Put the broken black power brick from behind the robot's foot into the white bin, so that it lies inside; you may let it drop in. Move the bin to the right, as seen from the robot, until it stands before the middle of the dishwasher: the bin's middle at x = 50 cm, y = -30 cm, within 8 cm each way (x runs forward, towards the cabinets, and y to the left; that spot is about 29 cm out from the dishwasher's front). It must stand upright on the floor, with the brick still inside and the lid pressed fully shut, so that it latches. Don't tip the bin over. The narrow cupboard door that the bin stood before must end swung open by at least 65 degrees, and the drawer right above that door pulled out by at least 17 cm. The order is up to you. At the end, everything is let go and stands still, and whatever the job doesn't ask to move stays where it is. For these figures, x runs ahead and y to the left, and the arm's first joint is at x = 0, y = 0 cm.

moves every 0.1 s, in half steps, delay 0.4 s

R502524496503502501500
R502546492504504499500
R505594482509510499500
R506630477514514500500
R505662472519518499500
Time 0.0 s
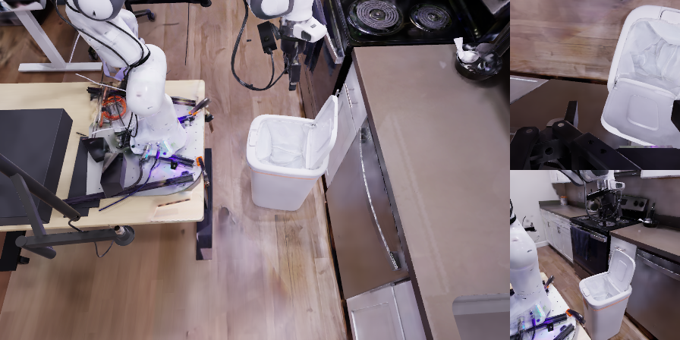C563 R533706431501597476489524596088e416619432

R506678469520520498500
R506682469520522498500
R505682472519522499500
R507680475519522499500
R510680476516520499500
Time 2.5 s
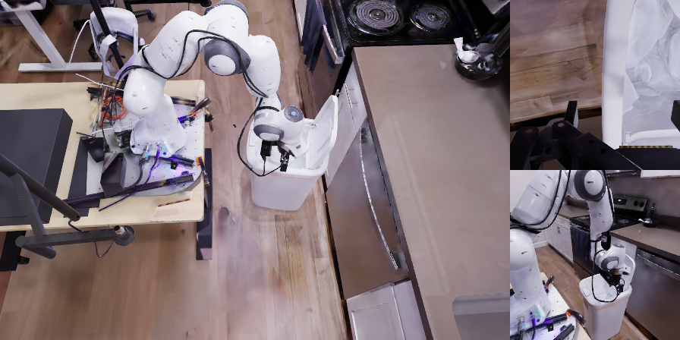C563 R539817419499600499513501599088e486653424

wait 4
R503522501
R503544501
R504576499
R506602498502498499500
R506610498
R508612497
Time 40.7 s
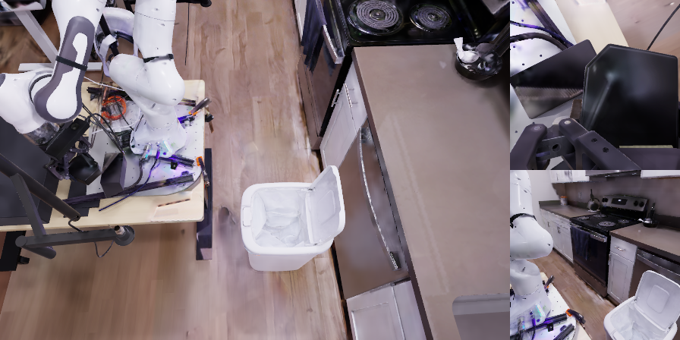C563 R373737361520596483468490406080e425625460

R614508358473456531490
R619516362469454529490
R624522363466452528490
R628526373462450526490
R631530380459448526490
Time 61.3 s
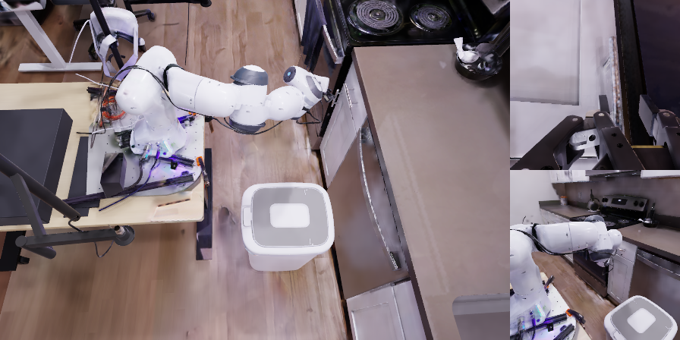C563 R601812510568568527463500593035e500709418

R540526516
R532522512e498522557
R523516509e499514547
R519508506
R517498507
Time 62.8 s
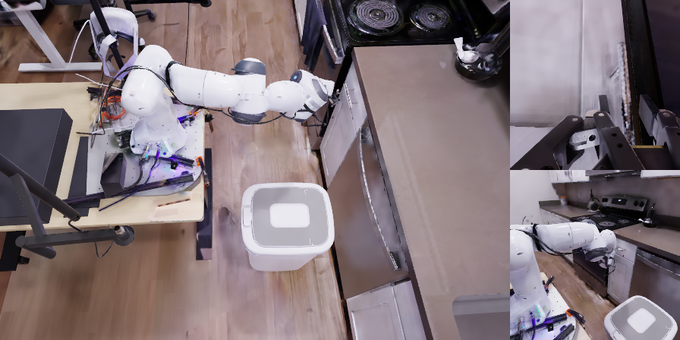C563 R609819513568568527463500593035e500715431

hold
R497500499499502503466
R497500499499502503466
R497500499498500501469
R497498499497498499478
R501500497497500499488
R501500494497500499490
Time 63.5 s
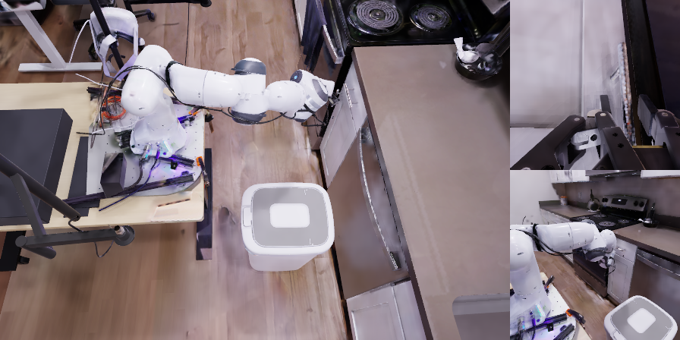C563 R609819513568569526464499593023e500715431

R501500494497500499490
R501500494497500499490
R501498494
R501498494
R501500494
R501500494
R483500493497492502490
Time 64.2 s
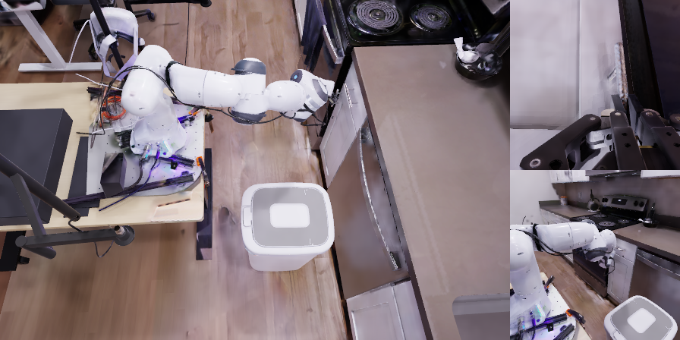C563 R608819513567569527464499593011e500715431

R463500489495482506490
R436500481494468512490
R413500475494458516490
R400500467495450513490e507438464
R396498462495448511490e504444463
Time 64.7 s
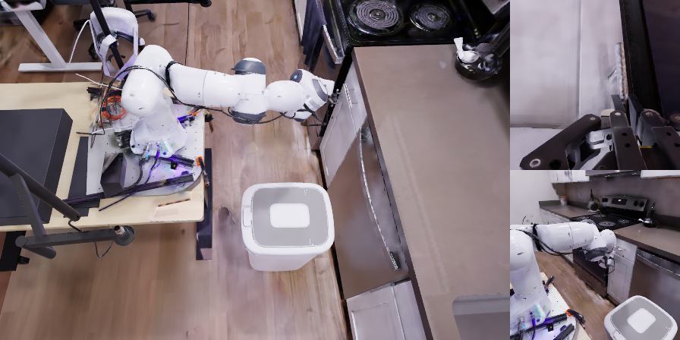C563 R607819513566570527461501592011e500714430

R397498457497450507490
R401498452499452503490
R398498440503450498490
R391496430507448495490
R392496417510450493490
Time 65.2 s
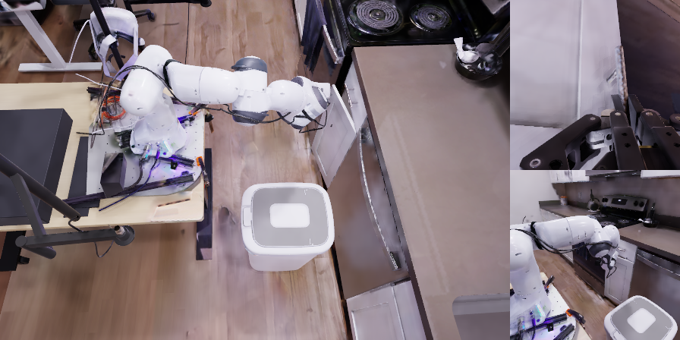C563 R591819509551575542436500577011e500707423

R396496409512452492490
R408496405513456494490
R419496403514458495490
R432496401511470495490
R441496400509482496490e467502431
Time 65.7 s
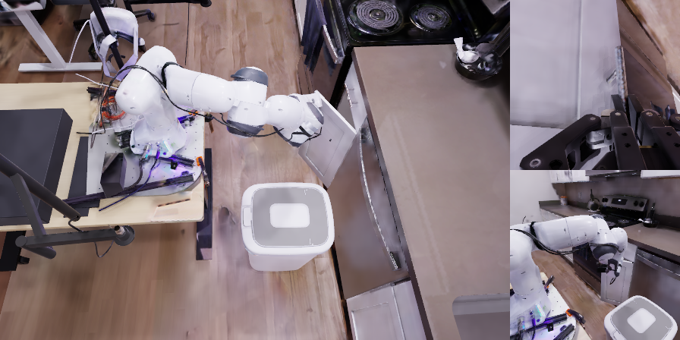C563 R571819496535574558414500551011e498705408

R452496395508498497490e454492413
R456494387506512498490
R464494384502520499490
R471494384498526501490
R482494410497524499490
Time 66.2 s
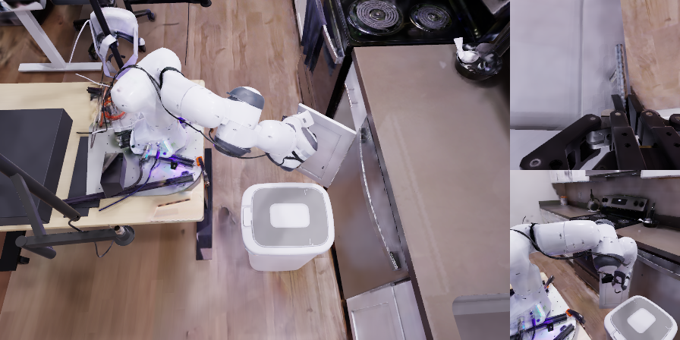C563 R556819476525569568406500535011e490706390

R490492436497520499490
R497492475499512498490
R499492503
R500492517
R500490522
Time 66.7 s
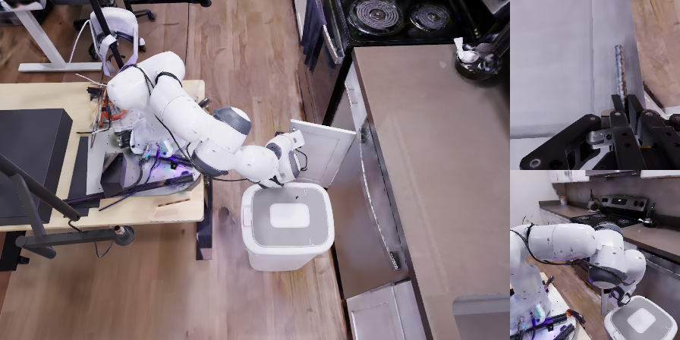C563 R551820453535569563412500548011e479705374

R500490522
R500490522
R501490519
R500492517
R500492514
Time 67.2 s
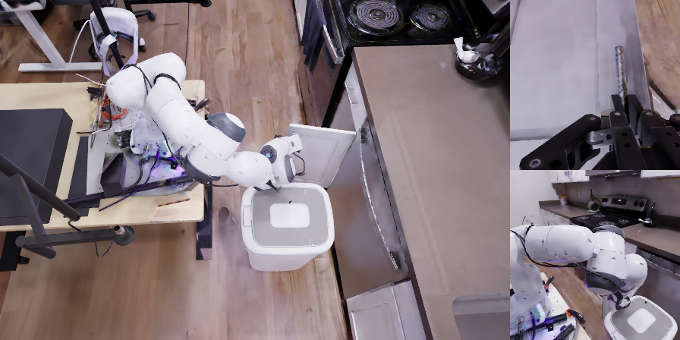C563 R551820451537570561414500551011e476704370

R501492512
R500492510
R500492507
R499492506
R499492506
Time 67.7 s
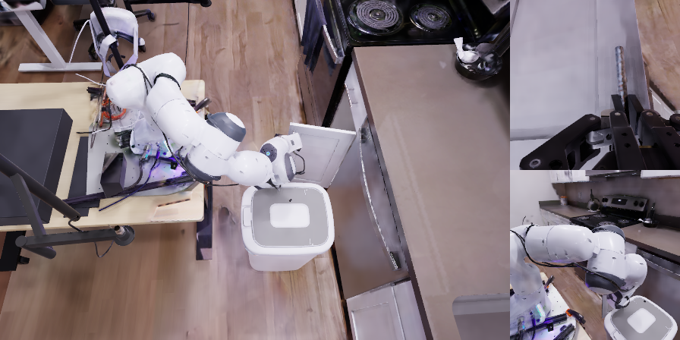C563 R551820452537570561414501551011e476704370

R499492506
R499492506
R499492506
R499492506
R501492504
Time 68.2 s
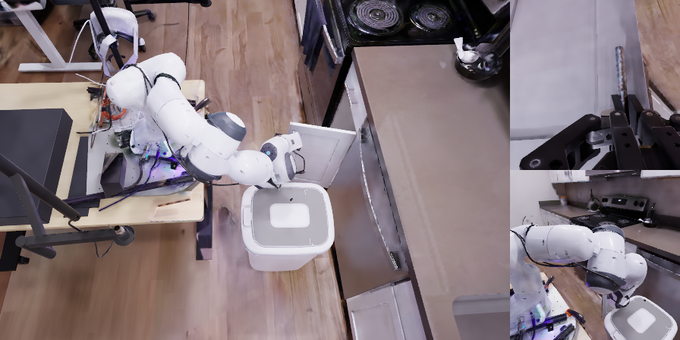C563 R551820453537570561414501551011e476704371

R501492504
R499492503
R499492503
R499492503
R499492503
R498492501
R498492501
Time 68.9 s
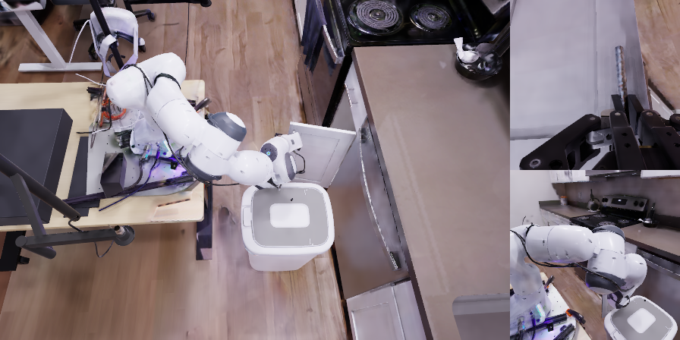C563 R551820453537569562414501550011e476705371

R498490501501498502534
R498490501501498502534
R499490498501500502533
R500500500500500500524
R500500500500500500515
R506512491496502501506
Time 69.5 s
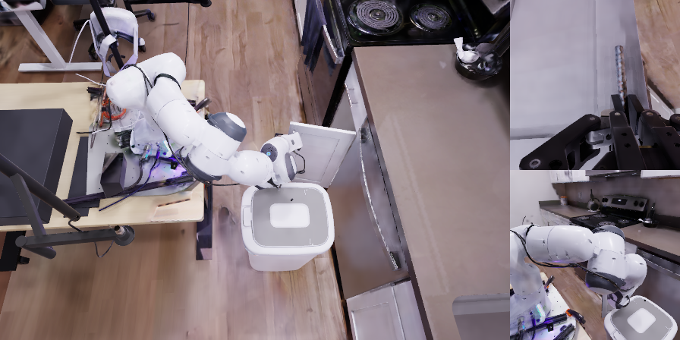C563 R550816455535566566412498548020e476705371

R512528479488506501500
R512536475487508502500
R512542472486508500500
R511542470484508501500
R511542470484508501500
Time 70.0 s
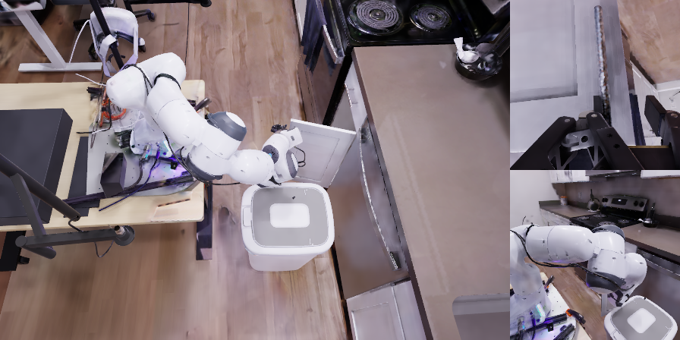C563 R548809460532559574410495543045e477705371

R507528454484508501500
R502508440481508501500
R493484427483506500500
R484466421480504499500
R488450426473504497500
R493440434464502493500
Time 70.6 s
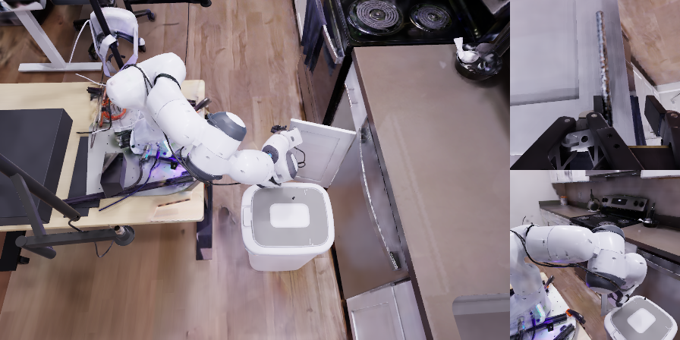C563 R548810458533561572410496544045e476703370

R523436460449502486500
R550434480438502480500
R579440509429502474500
R599446527425502469500
R613456541425502465500e539386599
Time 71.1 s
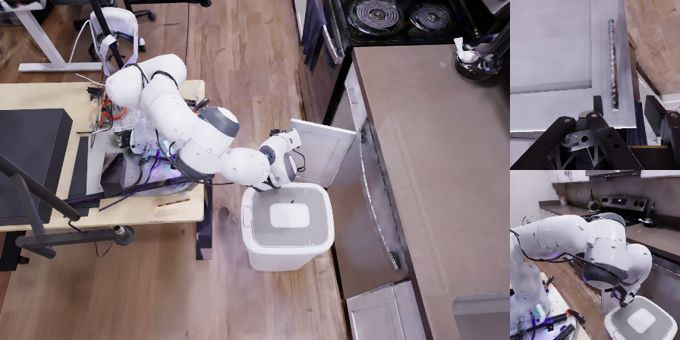C563 R547801447536567565411504545045e473690369

R623460549425504462500e543410604
R625464550427506458500
R622472550430506456500
R620472551434506453500
R621472552435506452500
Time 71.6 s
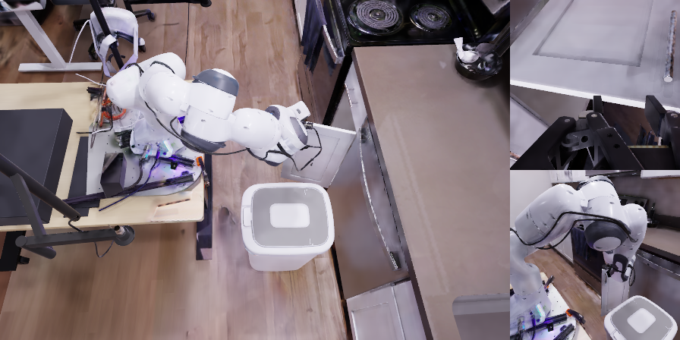C563 R565791456551578536415539536045e477670381

R620468551440506452500
R620466551443506449500
R609472542450504456500
R598482532457506462500
R577494517466506472500
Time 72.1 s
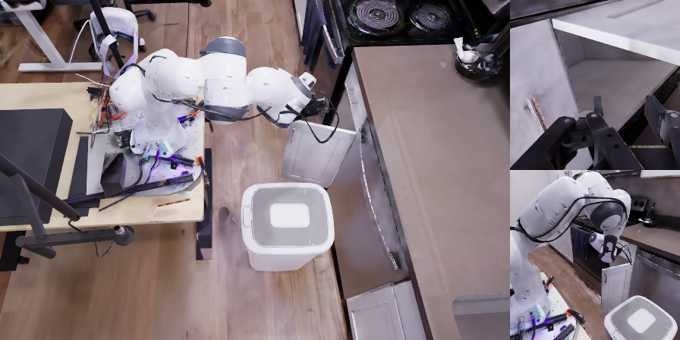C563 R585786470573568505432572515045e486665400

R562504506472506478500e526536559
R545514491481506486500e519530538
R532516483487506492500
R525516480491506497500
R520514479493506497500
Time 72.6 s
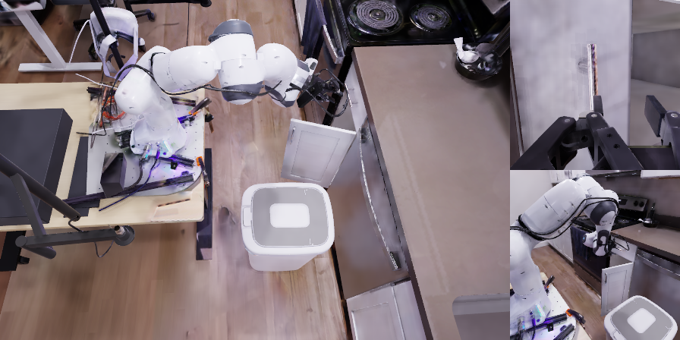C563 R599779481588547491452588497045e492666416

R518516480493506497500
R516516481494506499500
R513516486494504499500
R510514493
R505508497
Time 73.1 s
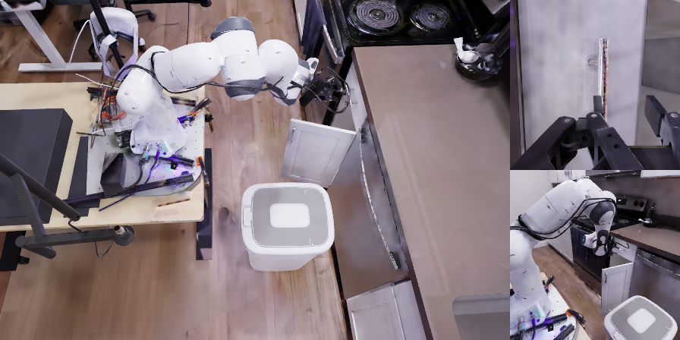C563 R601779480589544489455589494045e494668419

hold
hold
R500496500
R498496501
R497496499
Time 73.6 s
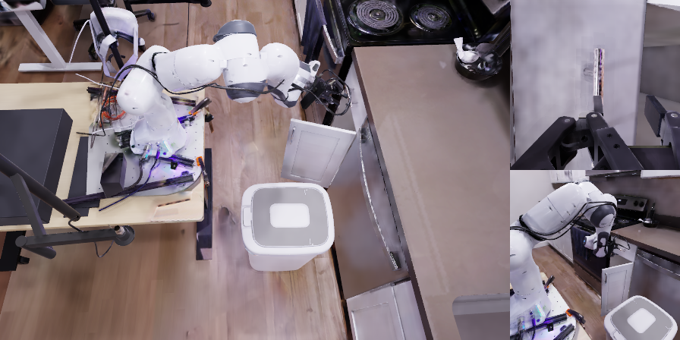C563 R603782478589544486455589493045e495670419

R497496499
R497496499
R497496499
R497496499
R497496499
R505488504503500501500
R513480508504502499500
R524476513506502501500
R531478513506504501500
R534488511507504503500
R536500509506504505500
R525510507506502505500
R516516506505502507500
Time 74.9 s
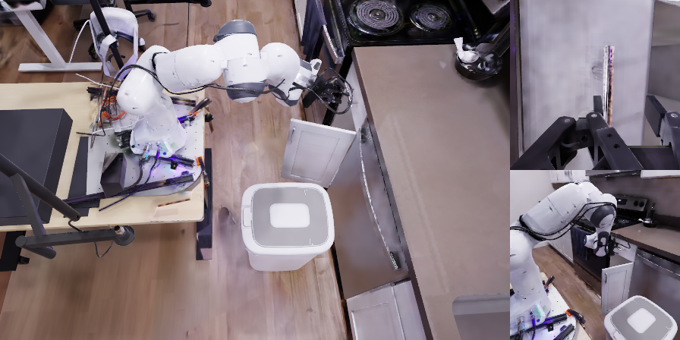C563 R606779480590542486457590494045e495670420

R508522504503502508500e506512508
R505522504503502508500e506512508
R504520502503502508500
R503518501503502508500
R503516501
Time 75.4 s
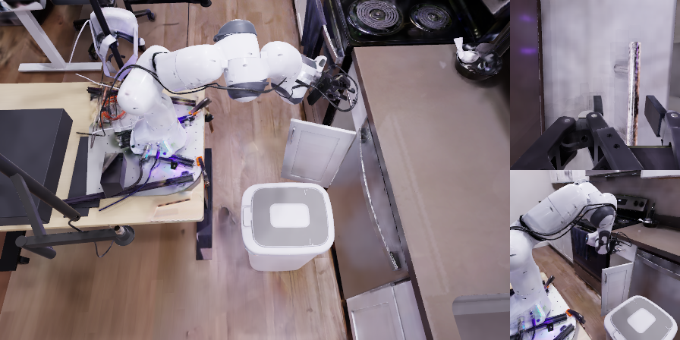C563 R610776480590541486458590496045e495671421

R502512499
R502508499
hold
hold
hold
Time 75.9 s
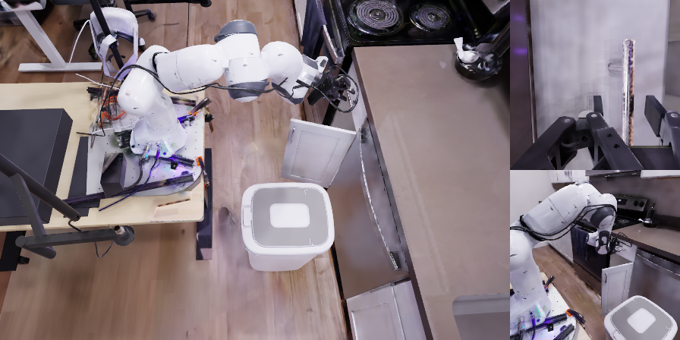C563 R610778481589544486455589497045e496672421

hold
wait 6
R500498500499500498460
R500498500499500498460
R500498500499500498460
R500498500499500498468
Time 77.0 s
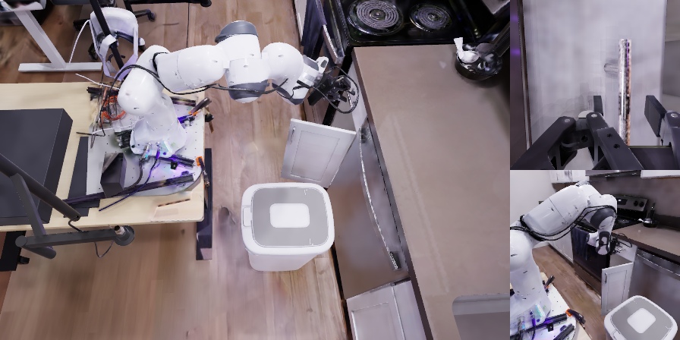C563 R611779481588545486454589497045e496672421

R499498498499500498478
R499496498499500498487
R499496498499500498489
R499496498499500498489
R499496498499500498489
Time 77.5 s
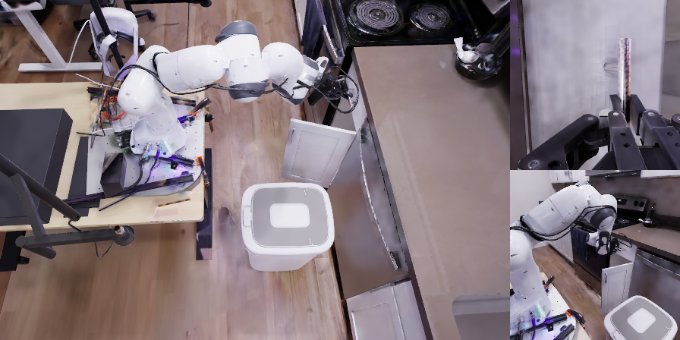C563 R610779481588545486454589497012e496672422

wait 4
R474496498
R451496495
R411496494
R377498490
R351498489
R337498489e453410499
R330496489505498504490e451410502
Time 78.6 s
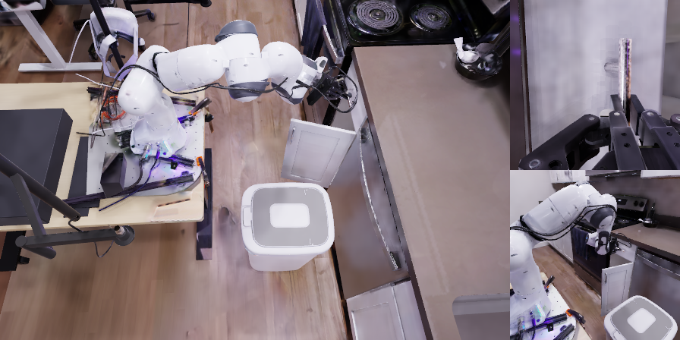C563 R608779481589544485455589496012e495670422

R328496487505498504490
R335496490505498504490
R342496490505500504490
R368496492505500504490
R391496493505500504490
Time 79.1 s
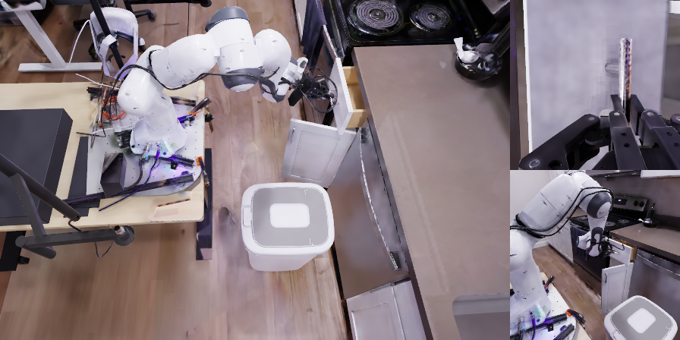C563 R585779479589543485456590495012e490660423

R426496495505500504490
R453496496505502504490
R472496498505502504490
R482496498505502504490
R484496499505504504490
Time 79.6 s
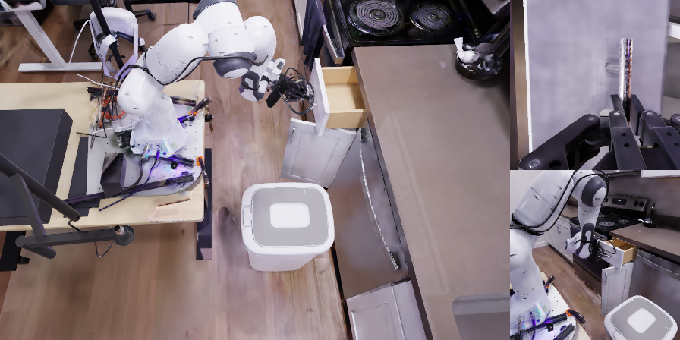C563 R565779478589542486457590495012e485652424

R484496499505504504490e492488498
R486496497504504502490
R489496498
R494496499
R497496499
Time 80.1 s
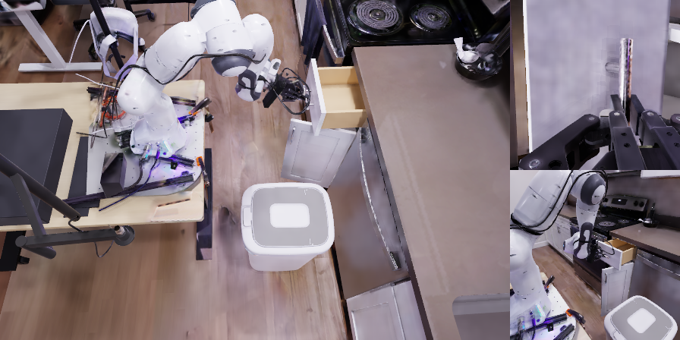C563 R563779478589543486456590495012e484650424

R502496499
R504496499
R506496501
R506496501
R506496501
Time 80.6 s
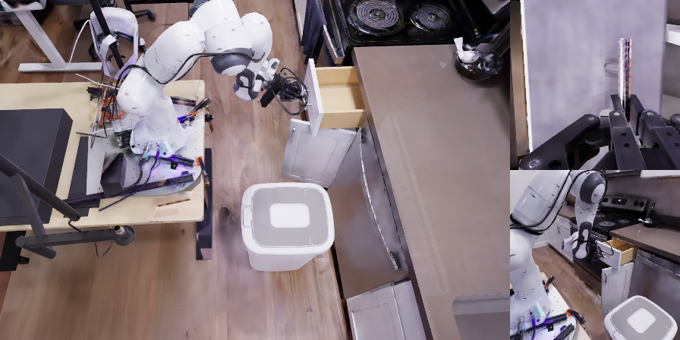C563 R561779478589544486455589497012e483649424

R506496501
R506496501
R506496501
R504496499500500500540
R504494499500500500540
R503494501500498500540
R497502507498496501540
R474500511499496503540
R450498515501496504540
R423488522499496506539
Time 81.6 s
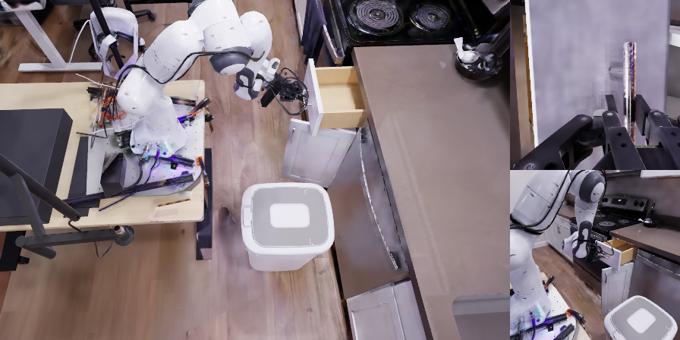C563 R562777477589543485456590498031e482648425

R407476523498496504530
R412472520498496501521
R425472515497496499512
R451482507
R473492504
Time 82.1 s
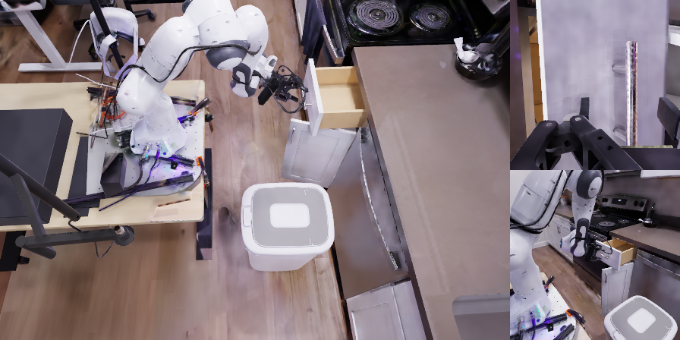C563 R556774478588544485455589499076e478644426

R488500504
R493506507
R494510512
R494510512
R495510511
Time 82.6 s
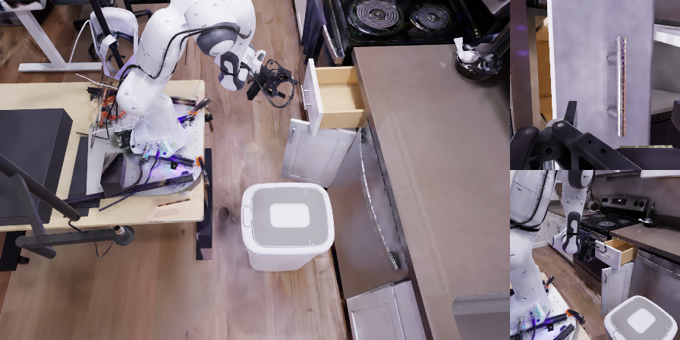C563 R547770479589544485456590497088e472638429

R498510508
R502510506
R502508503
R505504504
R507502503
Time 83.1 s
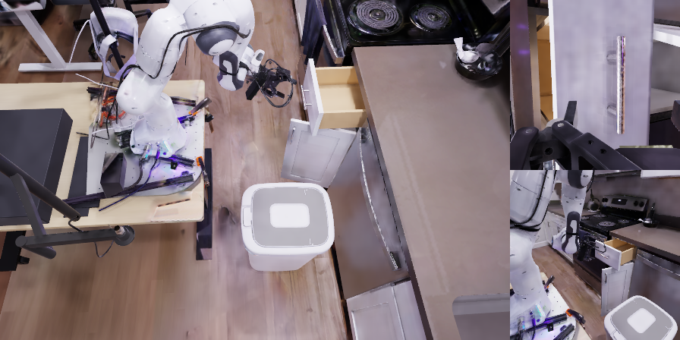C563 R546770480589544486456590497088e472638429

R508498504
R508498504
R505498504
R502500503
hold
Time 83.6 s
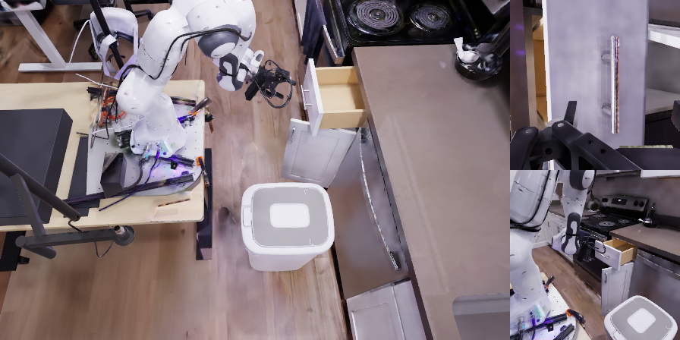C563 R546771480588544485455589497088e473639428

hold
hold
hold
hold
hold
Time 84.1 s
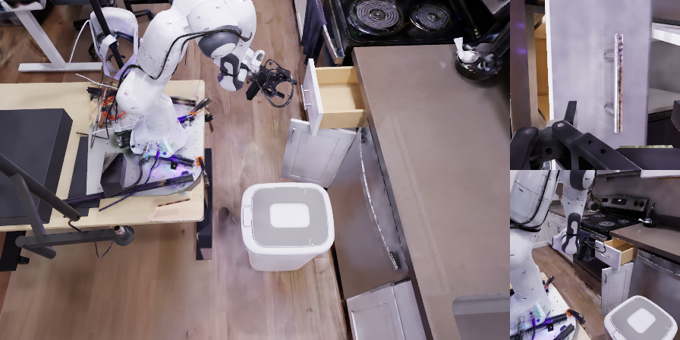C563 R546771480589544486455589497088e473639428

hold
hold
hold
hold
hold
